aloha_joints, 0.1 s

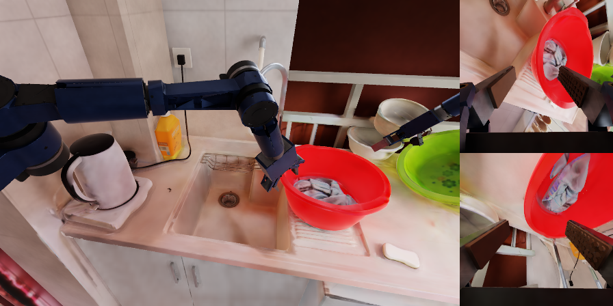R joints 2 11 -78 -55 -61 -24, 631 -502 455, 39 37 -84, -55 83 11, 75. L joints -23 94 -52 86 -60 70, 478 -155 444, 42 -34 -84, 40 -77 50, 62. Torso joints 149. Base. Camera 15 -1 868, 81 1 -58, 0 -100 -1
[-0.408, 1.635, -0.915, 1.497, -1.047, 1.221, 0.83, 0.034, 0.185, -1.356, -0.956, -1.060, -0.427, 1.00, 0.149, 0.000, 0.000, 0.000]

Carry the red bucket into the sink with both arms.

[-0.408, 1.635, -0.915, 1.497, -1.047, 1.221, 0.85, -0.029, 0.210, -1.326, -0.959, -1.000, -0.389, 1.00, 0.149, 0.000, 0.000, 0.000]
